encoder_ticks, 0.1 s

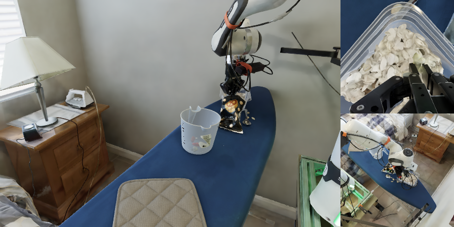R joints -12 21 -35 -122 17 139 -24, 395 -412 39, 0 0 -100, 54 84 0, 13. Camera 202 590 432, 41 -80 -43, -89 -45 -1
1912,2289,1654,656,2241,3632,1774,13

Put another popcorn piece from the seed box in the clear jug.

1915,2282,1652,651,2237,3632,1778,0
